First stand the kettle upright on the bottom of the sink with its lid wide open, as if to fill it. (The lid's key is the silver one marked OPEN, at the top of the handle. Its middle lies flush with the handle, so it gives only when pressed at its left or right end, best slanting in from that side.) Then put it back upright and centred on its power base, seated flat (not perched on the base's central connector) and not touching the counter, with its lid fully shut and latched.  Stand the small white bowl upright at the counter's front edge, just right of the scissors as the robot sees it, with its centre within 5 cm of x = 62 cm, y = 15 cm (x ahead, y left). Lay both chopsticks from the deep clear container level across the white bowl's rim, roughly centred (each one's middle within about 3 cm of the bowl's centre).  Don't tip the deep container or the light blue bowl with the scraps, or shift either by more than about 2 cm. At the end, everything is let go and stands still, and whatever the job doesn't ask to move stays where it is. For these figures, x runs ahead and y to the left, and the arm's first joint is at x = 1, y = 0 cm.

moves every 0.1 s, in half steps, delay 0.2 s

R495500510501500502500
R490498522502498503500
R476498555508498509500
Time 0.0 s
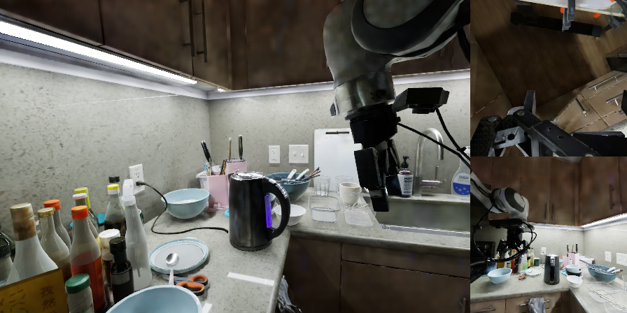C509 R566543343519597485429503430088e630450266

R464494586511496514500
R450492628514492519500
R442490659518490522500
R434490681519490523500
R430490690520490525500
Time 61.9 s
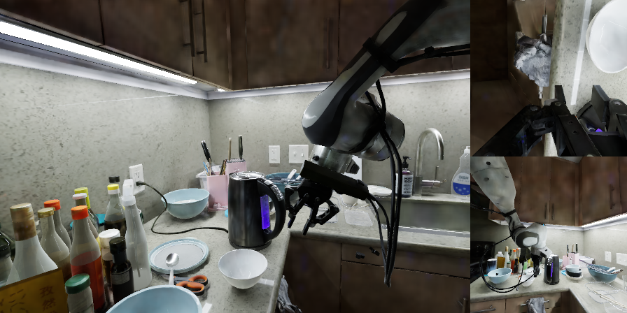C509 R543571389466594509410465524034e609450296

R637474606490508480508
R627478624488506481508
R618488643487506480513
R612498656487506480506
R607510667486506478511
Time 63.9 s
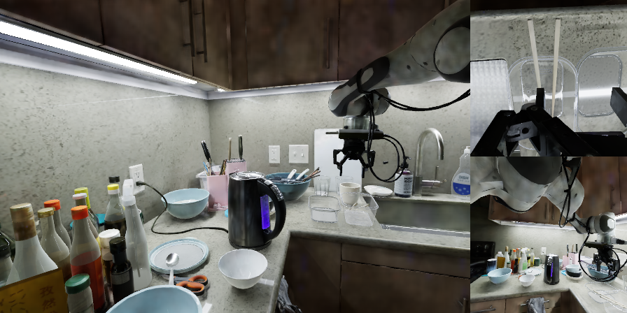C509 R609560462496600498407497538070e613477345

R514516510497500495500
R508512509
R504506507
hold
R497494499
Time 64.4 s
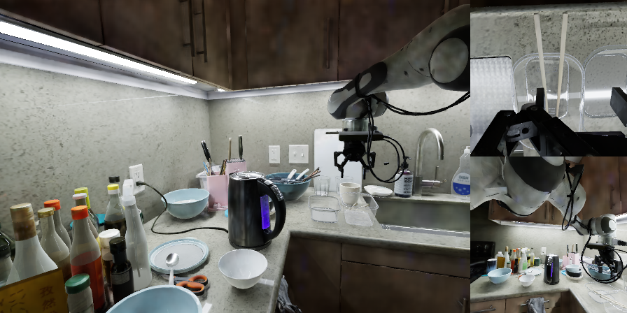C509 R611563464499600496407500537070e613479347

R498494497
R498496497
R499498494
R499498494
R499498494
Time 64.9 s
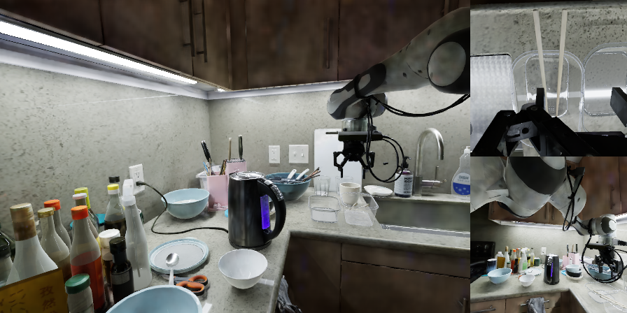C509 R611563464499600496407500537070e613480348

R499498494
R499498494
R499498494
R499498494
R499498494
R499498494
R500500496
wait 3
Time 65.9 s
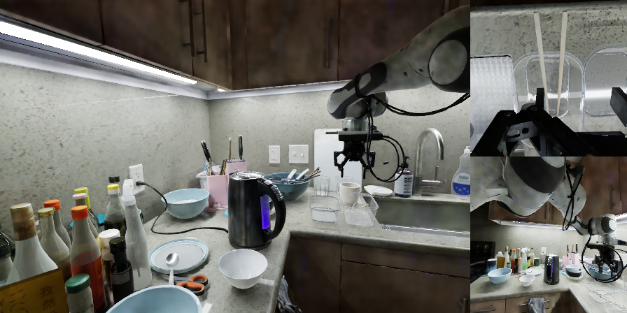C509 R611562463499600496407500538070e613480347

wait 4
R506510506500498500500
R513520509498498501500
R526550515494494501493
R540576522490490504493
R538592523489490505493
R531594528492490505500
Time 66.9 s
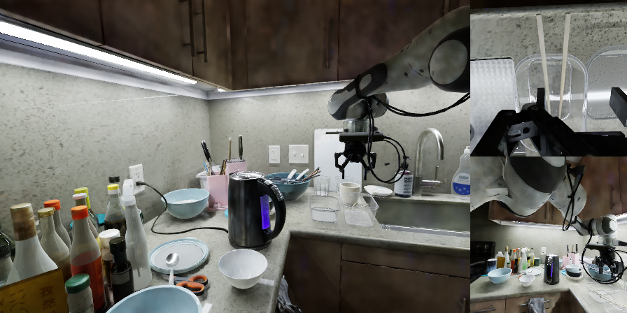C509 R613566463499600494407501537063e613481348

R515588524493492504500
R504578521498492504500
R496570519500494504500
R494566520503496505500
R496564519505496504500
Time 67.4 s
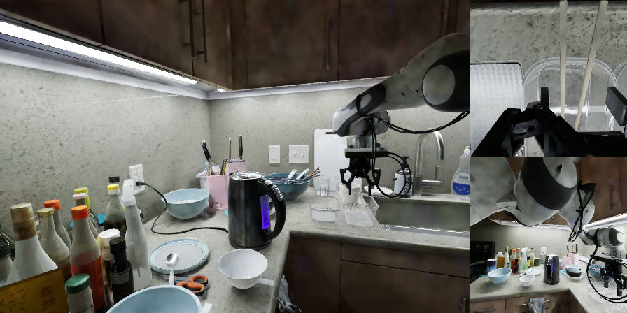C509 R618581462499599488406503535062e615488353

R496564517505496504500
R495560515503496505500
R497554514503496505500
R496540517505496504500
R497526518505496504500
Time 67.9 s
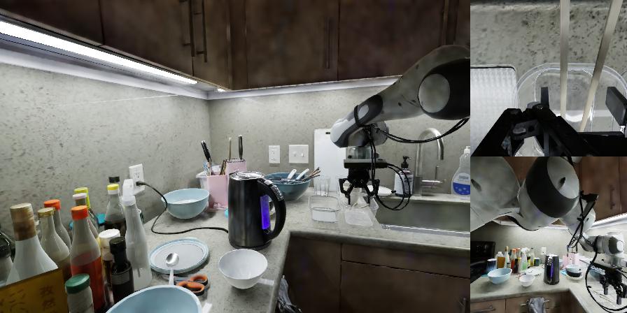C509 R617590462499599487406503534062e615491355

R496518517505496504500
R496512517505496504500
R496512517505498504460
R498512515505498504460
R497512514503498505460
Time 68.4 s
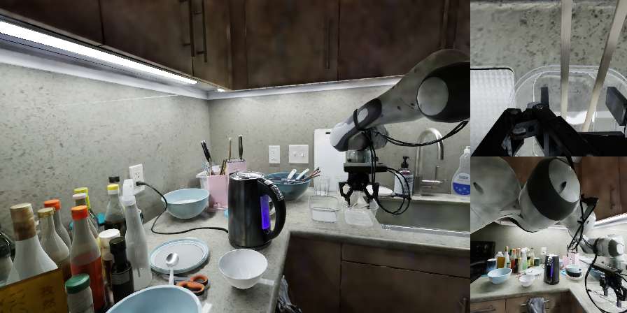C509 R617592463499599488406503534060e615493356

R499510510502498503460
R503508508501500502460
R504502507501500502469
R503498505500500500479
R503496505500500500488
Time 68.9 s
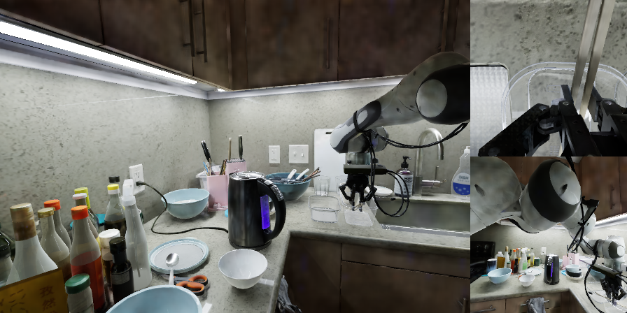C509 R617594464497599489406501533013e615493356

R500496504500500500488
R501498502500500500488
hold
hold
hold
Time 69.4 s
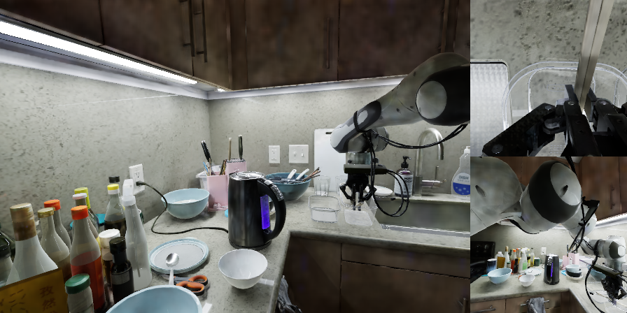C509 R617594465497599490406500533013e615493356

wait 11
R497488495
R497478492
R494446483500496500490
R490416473503494501490
R483380450504488500490
R474358424506486501490
R460374383507478500490
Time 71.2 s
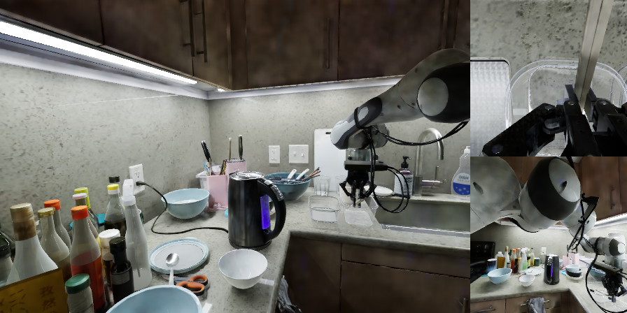C509 R616587465496600491405499531013e615488353

R451396349509472499490
R443438319512466500490
R438472303518462498490
R435494291521460499490
R435502283521458499490
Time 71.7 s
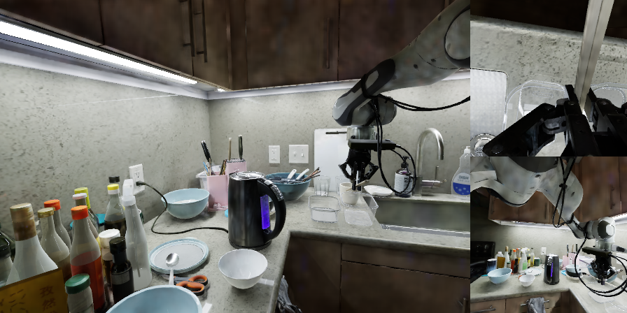C509 R607568447494600496401495515013e613469335

R436504281522458498490
R437498287524458497490
R434494296525458499490
R429494304528458499490
R419496315528458499490
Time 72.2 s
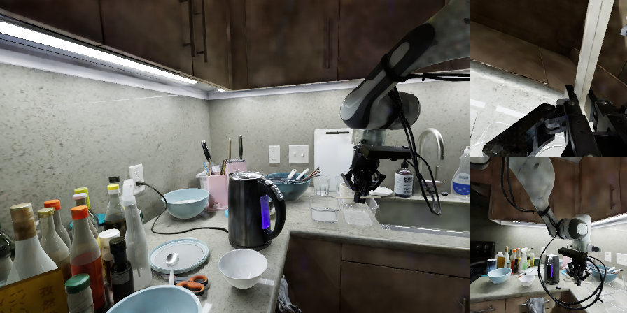C509 R592569415492600502401492490013e614453308

R412498322527458502490
R401500333527460502490
R394502342527460505490
R387506356527462505490
R381510367525464506490
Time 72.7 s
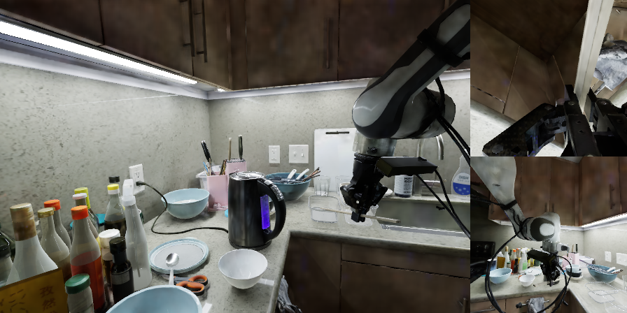C509 R573570385489599510407493464013e616448284

R374512381524466504490
R368514391524468504490
R361518405522470505490
R355520416520472506490
R352530451519476507490
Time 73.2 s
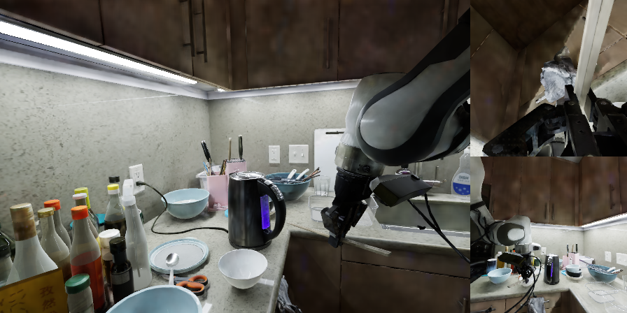C509 R548573363484597517418497442013e617448275

R349540486516478507490
R356548541512484504490
R360556585508490505490
R381554607503496505490
R395554611499498506490
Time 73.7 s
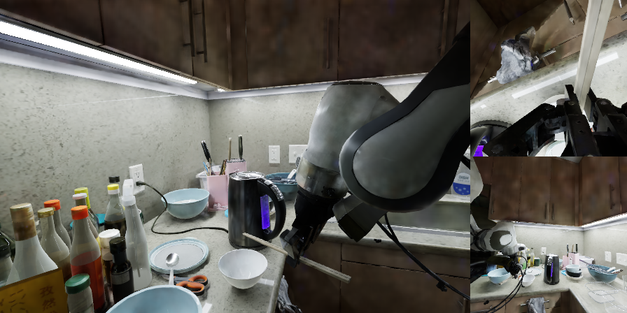C509 R523577359480595524427502431013e608449285

R417544582499498506490
R434530557500498507490
R455516526
R469504507
R480496498
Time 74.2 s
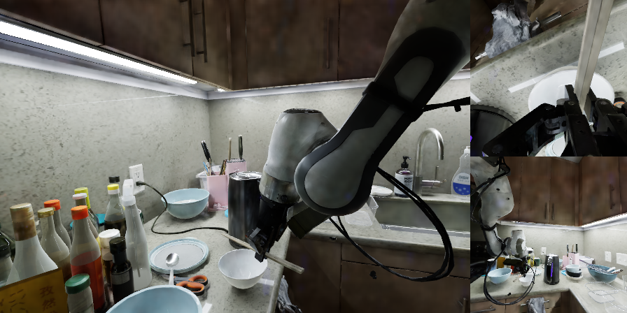C509 R511585376479595522427500431013e598454306

R487494494505500504490
R489494493
R490494492
R490494492
R492496491
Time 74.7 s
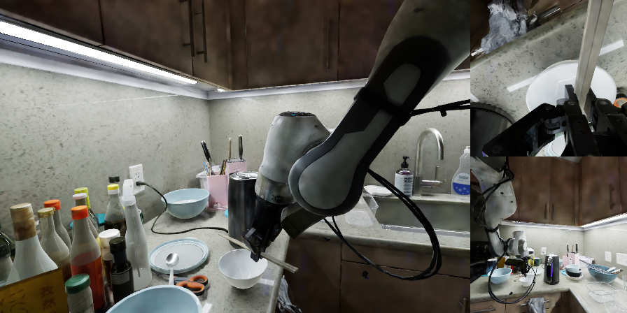C509 R510585377479595523427500431013e597455308

R496498490
R500500493
R504502495
R505500497
R504500500
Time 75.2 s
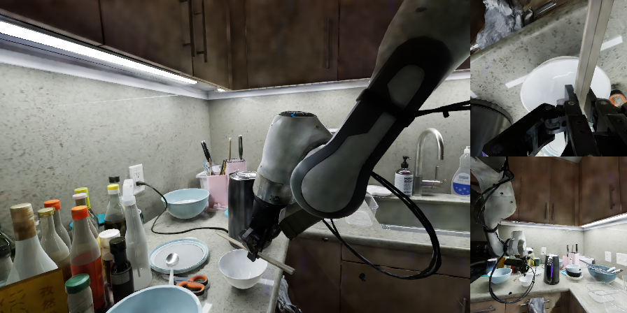C509 R508585376477594524428500431013e597455308

R503498501
R503496501
R503496501
R503496501
R503496501
R503498501
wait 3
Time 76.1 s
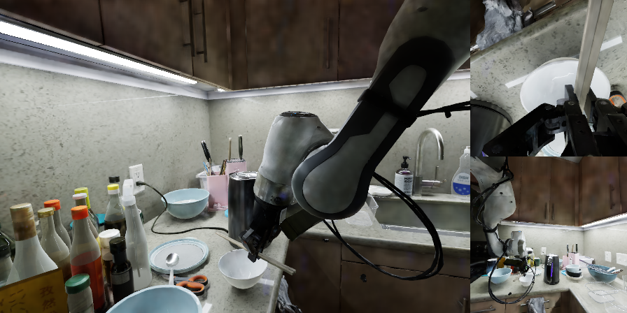C509 R509584375477594524428500431013e597455309

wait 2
R495508510
R489518516
R479532530
R465548538
R457556536
R456560532
R463558523
R468554517
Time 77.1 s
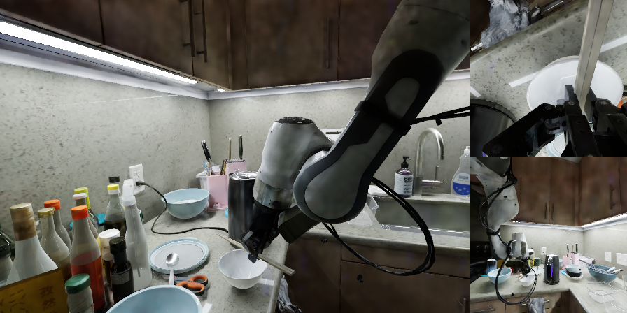C509 R508589379478594525427502431013e595457312

R474540511
R476528510
R478518509
R480512510
R482512509
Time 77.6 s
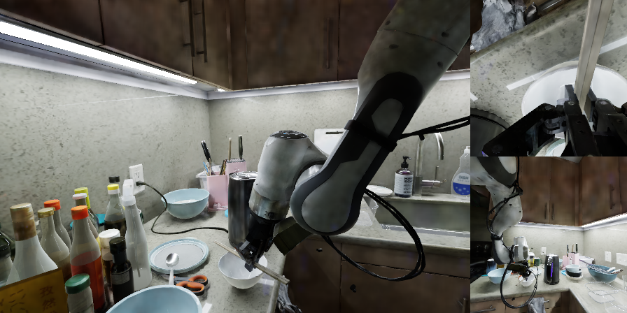C509 R506594380478595524427501431013e592460317

R484514508
R485514507
R487512506
R493508504
R497502502
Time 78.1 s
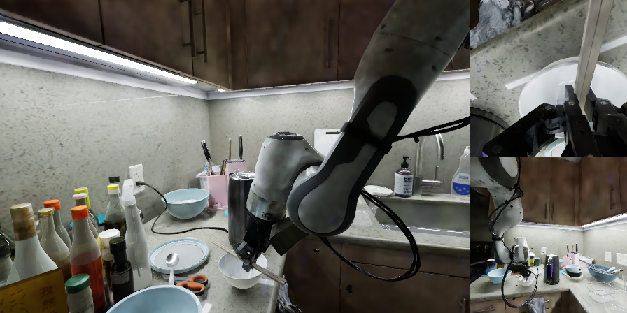C509 R504595381478594524427500431013e591461318

hold
R502496499
R503496498
R503496498
R503496498
R503496498
R503496498
R503496498
R503496498
R503496498
R503496498
R503496498
R503498498
R505500497
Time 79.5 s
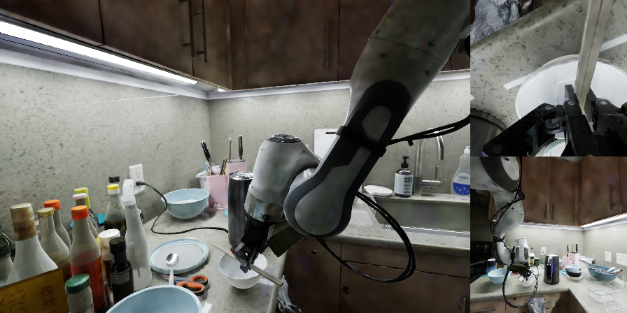C509 R504596382477594524428500431013e590462319

R505500497
R503500498
R503500498499500498522
R502500499499500498522
R502500499499500498522
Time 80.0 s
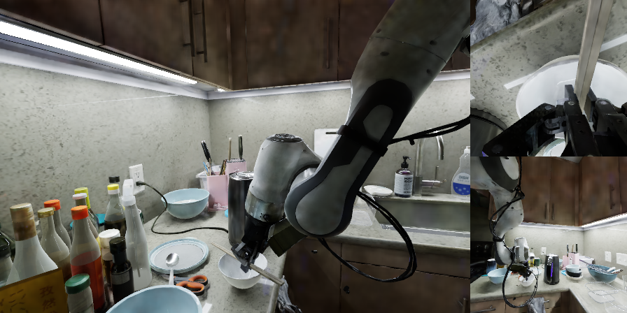C509 R504595382477594524428500431013e590462319

R502500499499500498513
hold
hold
R505490497
R506478494
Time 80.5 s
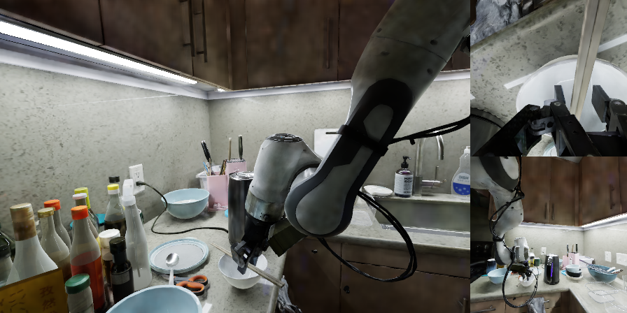C509 R504595382477594524428500431035e591461318

R513450487
R522426482
R528412478500498500512
R532406475502498499512
R535406473501498497529
R537408472501498497520
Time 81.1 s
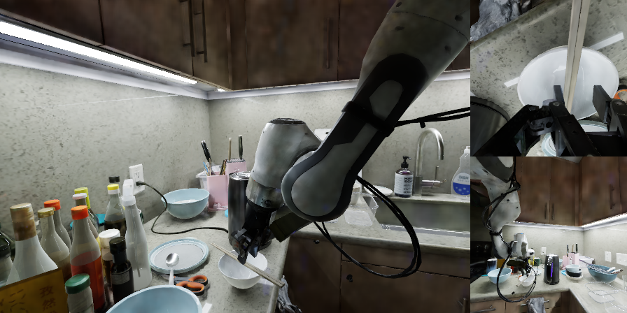C509 R505584379477594524427499431046e596457311

R535404473501498497535
R535402473502498499527
R529418479502498499524
R524436482502498499515
R517462489500498500505
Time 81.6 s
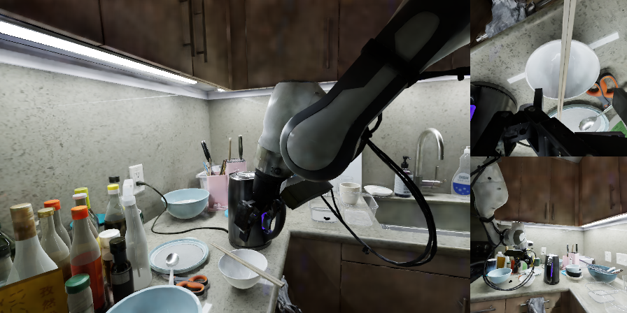C509 R510567375477594524427500431083e602451296

R508484495
R502496499
hold
R497500502
R495498503
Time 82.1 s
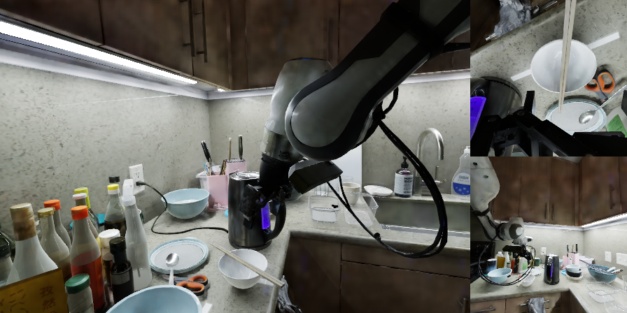C509 R513563373478594525427501431088e605449289

R495498503
R495498503
R495498503
R496498505
R496498505
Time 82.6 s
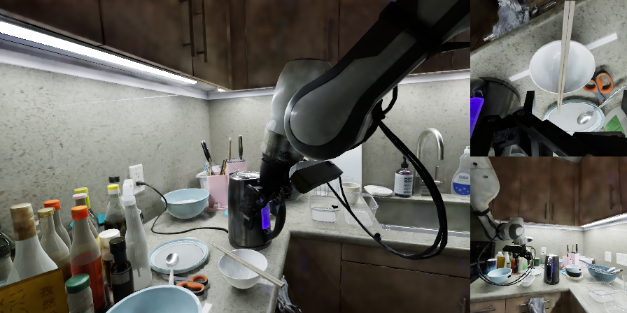C509 R512563373477594524428500431088e605449289

R498498504
hold
hold
hold
hold
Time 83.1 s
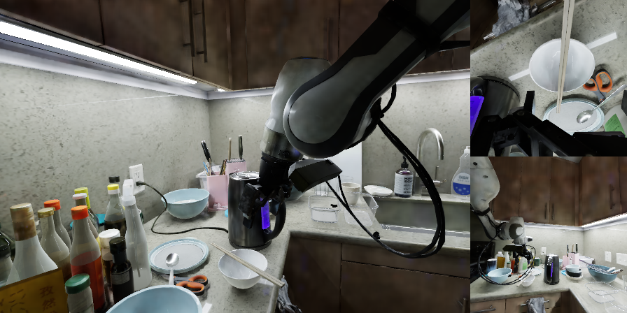C509 R512562373477594524428500431088e605449289

hold
R498504501
hold
hold
hold
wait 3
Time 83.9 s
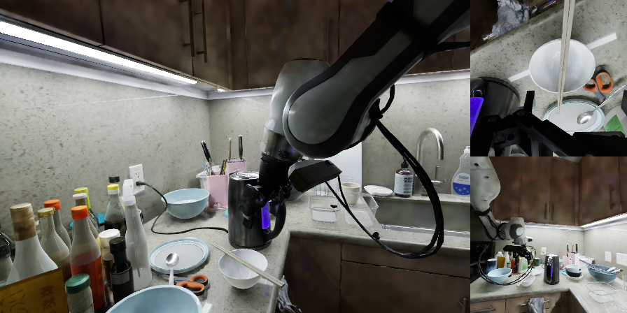C509 R512562373477594523428500431088e605449289

hold
hold
hold
hold
hold
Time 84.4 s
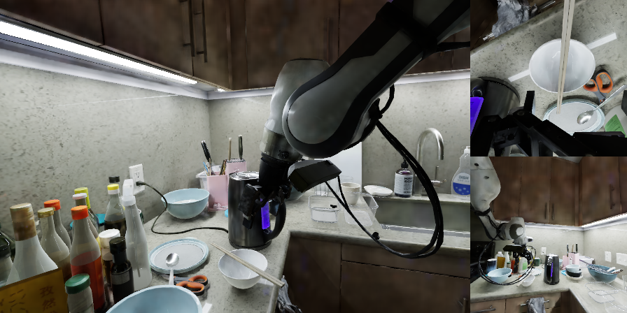C509 R512562373477594523428500431088e605449289

hold
hold
hold
hold
hold
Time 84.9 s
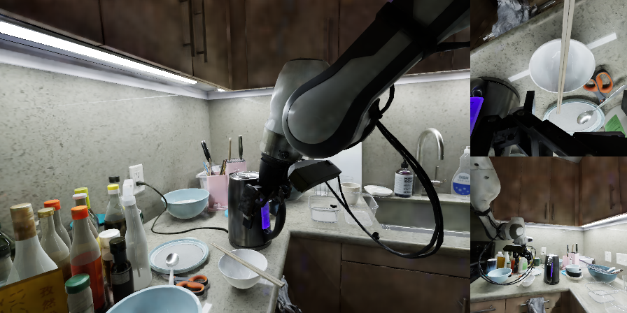C509 R512562373477594523428500431088e605449289

done
